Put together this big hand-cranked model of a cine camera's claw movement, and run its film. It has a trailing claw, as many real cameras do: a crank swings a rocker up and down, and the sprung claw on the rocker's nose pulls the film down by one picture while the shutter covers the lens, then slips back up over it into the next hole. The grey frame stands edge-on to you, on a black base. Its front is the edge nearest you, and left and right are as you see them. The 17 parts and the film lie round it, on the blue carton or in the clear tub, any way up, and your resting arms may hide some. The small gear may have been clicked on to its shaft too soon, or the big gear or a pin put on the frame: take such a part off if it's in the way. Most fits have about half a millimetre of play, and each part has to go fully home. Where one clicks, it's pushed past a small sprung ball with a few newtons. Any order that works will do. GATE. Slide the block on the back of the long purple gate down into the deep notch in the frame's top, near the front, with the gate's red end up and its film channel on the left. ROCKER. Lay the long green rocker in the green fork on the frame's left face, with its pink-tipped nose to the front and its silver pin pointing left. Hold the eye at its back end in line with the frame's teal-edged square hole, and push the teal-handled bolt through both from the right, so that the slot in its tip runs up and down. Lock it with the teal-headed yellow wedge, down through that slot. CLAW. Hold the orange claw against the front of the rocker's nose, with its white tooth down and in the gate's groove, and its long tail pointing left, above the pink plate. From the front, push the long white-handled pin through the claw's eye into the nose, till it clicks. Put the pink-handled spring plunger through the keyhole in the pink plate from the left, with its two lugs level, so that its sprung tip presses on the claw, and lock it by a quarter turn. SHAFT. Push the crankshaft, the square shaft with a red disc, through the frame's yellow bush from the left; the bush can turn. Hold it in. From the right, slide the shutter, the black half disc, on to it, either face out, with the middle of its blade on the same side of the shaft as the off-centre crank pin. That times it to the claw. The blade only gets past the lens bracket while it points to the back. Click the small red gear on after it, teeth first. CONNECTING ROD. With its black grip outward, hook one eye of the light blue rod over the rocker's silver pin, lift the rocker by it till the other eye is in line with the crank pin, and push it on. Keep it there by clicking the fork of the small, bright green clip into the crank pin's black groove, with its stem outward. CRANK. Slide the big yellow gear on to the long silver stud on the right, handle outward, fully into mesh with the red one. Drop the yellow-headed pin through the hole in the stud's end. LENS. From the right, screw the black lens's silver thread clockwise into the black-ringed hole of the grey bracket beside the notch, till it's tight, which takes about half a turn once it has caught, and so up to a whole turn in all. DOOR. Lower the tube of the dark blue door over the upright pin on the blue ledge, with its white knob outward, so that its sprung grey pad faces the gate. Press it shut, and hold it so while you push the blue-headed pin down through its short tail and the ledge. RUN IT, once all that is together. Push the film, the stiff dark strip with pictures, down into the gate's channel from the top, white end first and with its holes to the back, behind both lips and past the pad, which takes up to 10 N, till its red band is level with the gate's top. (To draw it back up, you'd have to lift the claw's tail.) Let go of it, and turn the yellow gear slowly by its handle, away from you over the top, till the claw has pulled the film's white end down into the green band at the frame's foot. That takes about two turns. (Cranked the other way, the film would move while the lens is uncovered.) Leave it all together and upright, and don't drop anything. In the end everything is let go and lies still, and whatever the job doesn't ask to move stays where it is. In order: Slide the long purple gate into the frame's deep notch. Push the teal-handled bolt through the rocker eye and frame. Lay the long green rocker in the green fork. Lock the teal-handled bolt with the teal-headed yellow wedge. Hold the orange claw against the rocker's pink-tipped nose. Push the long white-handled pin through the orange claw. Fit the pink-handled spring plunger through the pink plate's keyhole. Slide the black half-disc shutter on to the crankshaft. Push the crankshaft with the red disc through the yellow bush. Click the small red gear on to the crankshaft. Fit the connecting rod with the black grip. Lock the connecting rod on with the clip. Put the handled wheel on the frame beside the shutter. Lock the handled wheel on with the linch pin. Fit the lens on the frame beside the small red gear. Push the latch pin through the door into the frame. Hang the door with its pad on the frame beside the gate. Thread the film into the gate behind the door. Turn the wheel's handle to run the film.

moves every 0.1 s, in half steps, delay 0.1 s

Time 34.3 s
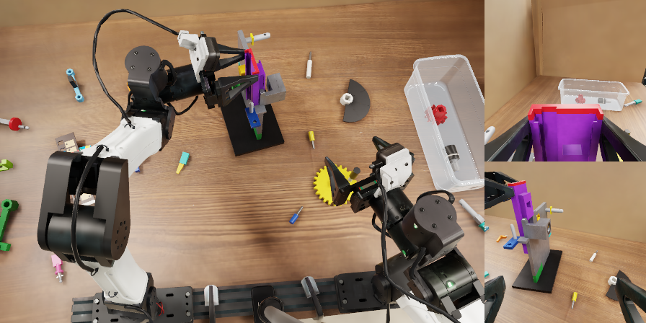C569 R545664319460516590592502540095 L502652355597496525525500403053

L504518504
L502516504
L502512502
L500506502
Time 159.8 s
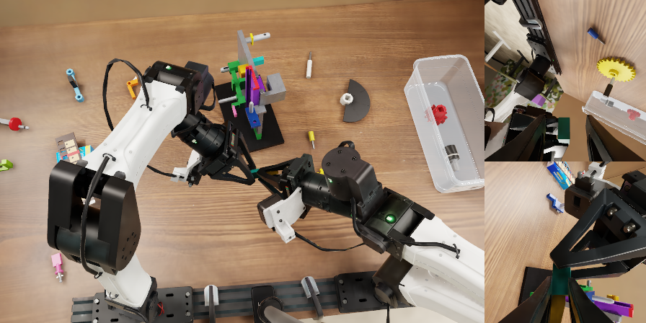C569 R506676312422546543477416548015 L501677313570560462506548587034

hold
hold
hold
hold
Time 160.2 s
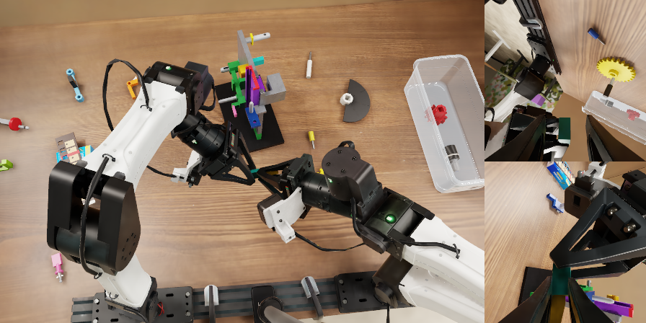C569 R506676312422546543477416548015 L501677313571560462506548588034

hold
hold
L500500500500500498466
L500500500500500498466
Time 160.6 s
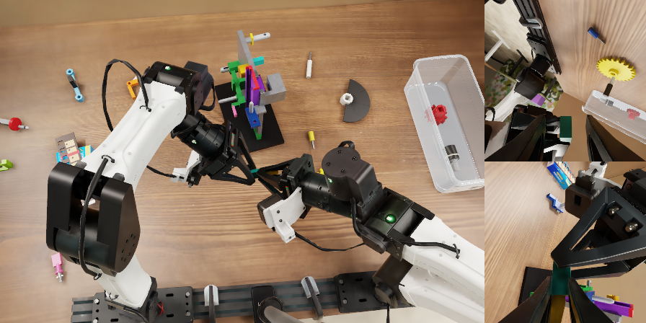C569 R506676312422546543477416548015 L501676312571560462506548588012

L500500500500500500488
L500498500500500500493
L500500500500500498493
L500500502502500498493
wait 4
R500498500502500500514
R500498500502500500511
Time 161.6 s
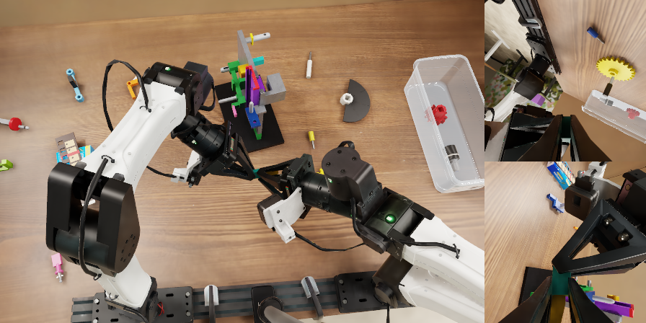C569 R506676312422546543476416548016 L501677313571560463506547588008

R502498500500500500508
R502500500
hold
hold
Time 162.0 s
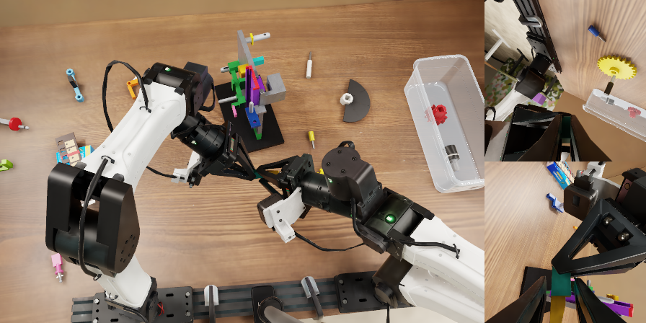C569 R506676312423546543477416548025 L501676312571559463507547588008

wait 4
R518490491
R535480482
R545466476
R544462472
R533462486497504516500 L491500514512508501492
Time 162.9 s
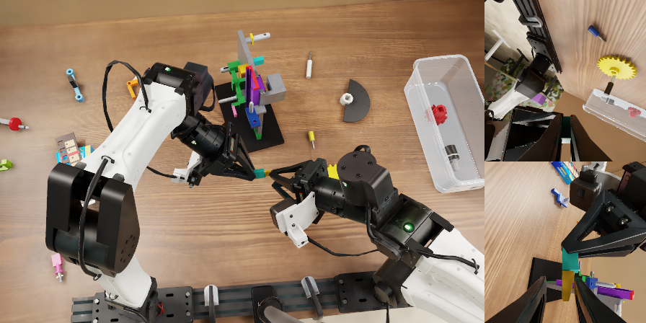C569 R514675308425549545476417551025 L501676312571559463507547588008

R524462499493512528500 L485498527526514497492
R522474505484520533500 L482496539538522496492
R524490505476522537500 L482496543542526494492
R526498505472524537506 L482500543542528496492
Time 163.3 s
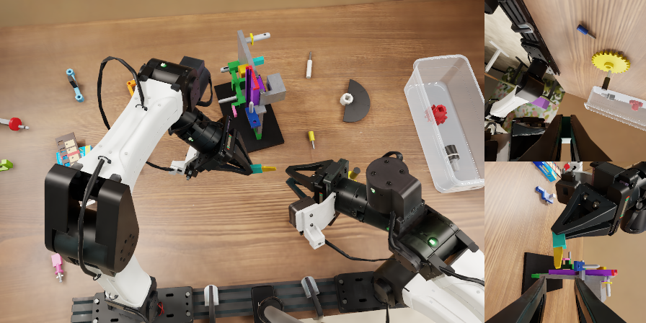C569 R519669309423538552494415553025 L500675317570563467515532594008

R526498505472524539506 L482506543542530496492
R524496505472524539506 L480506543542530496492
R524498507472524539500 L480504543542530496492
R526498507472526541500 L482504543542530496492
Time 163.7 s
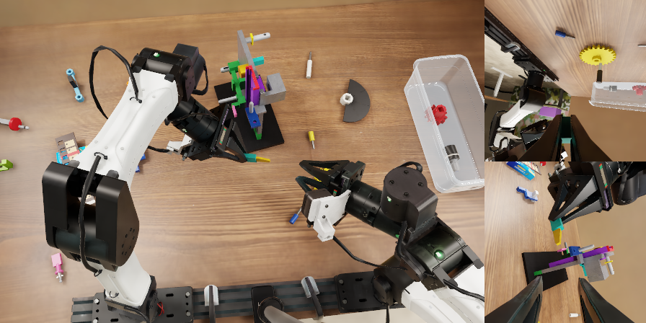C569 R524668311426530560517422560033 L497674323568568472529509595008

R528498507472526541500 L482504543542530496492
R528496509472526541505 L482504545542530496492
R529496514474528541505 L482504547544530496492
R529496514474528541500 L482504547544530496492
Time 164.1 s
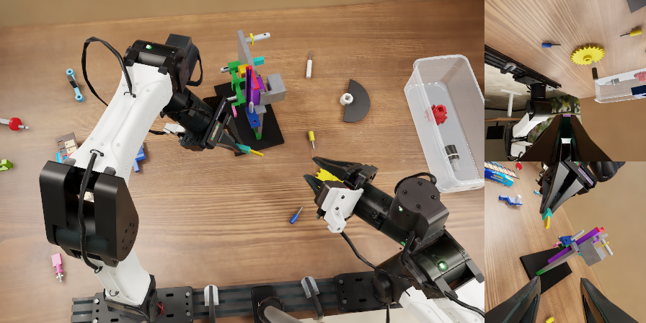C569 R528667312429522567540434564037 L495673327566571478542489590008

R533498514474530539500 L481506549546530496492
R535498518474532539505 L481506551546530496492
R537498518474532539505 L481504551546532496492
R537500520472534541500 L483504551546532496492
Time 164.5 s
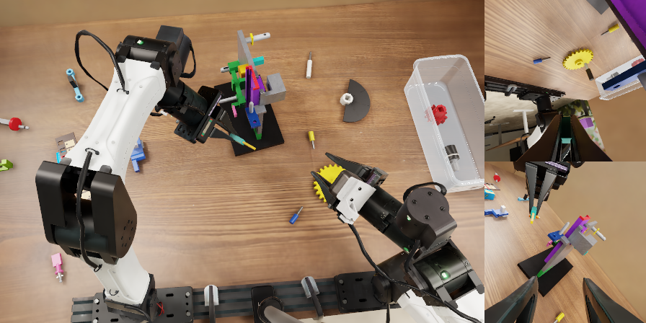C569 R533665313435517574559450563041 L493672333566574485554468578008

R539500518474534541500 L483502551546532496492
R539504518472534541500 L483502549546532496492
R541504518472534539500 L481502549546530496492
R539504518472534539500 L481502549546530496492
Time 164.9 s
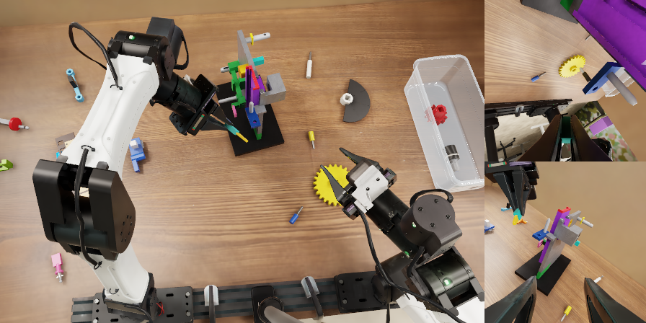C569 R537664315444515581576470558041 L491671339567574492563450560008

R537500518476532541500 L481502549546532496492
R539494516478534541500 L483502549546532494492
R539494516476534541500 L485500551546532494492
R531496514482526529500 L485498549546532494492
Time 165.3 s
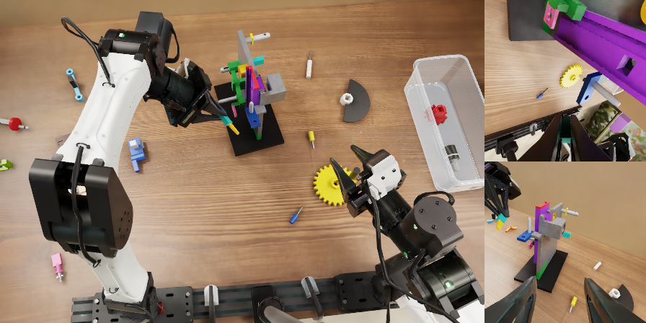C569 R542665317454516587587491548041 L488671345567574500569438538008

R522488509491518520500 L487496549546532492492
R512486505497510512500 L489494550547534490492
R508486502500506508500 L489494550547534490492
R506486500500504506500 L489494550547534490492
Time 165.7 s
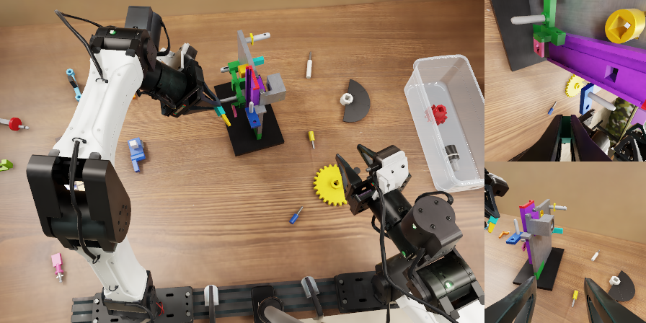C569 R544665318458517589591500542041 L485670350569572506571430513008

R504486500 L490492548547532490492
R504486500 L490492548549532491492
R502486500 L490490548549534491492
R502490500 L490490548549534491492
